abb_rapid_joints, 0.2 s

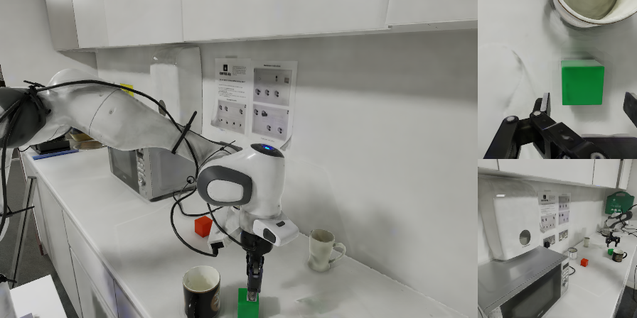R joints -25 19 -16 -102 7 117 1, 484 -394 79, -4 4 -100, 69 72 0, 80. Camera 84 -779 578, 64 70 -31, 74 -67 2
MoveAbsJ [-24.9,19.4,-16.1,-102.2,6.7,117.1,0.9], vmax, fine, tool0;
g_MoveTo 79.7;

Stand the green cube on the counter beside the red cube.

MoveAbsJ [-24.2,15.9,-16.4,-107.3,5.3,122.0,1.0], vmax, fine, tool0;
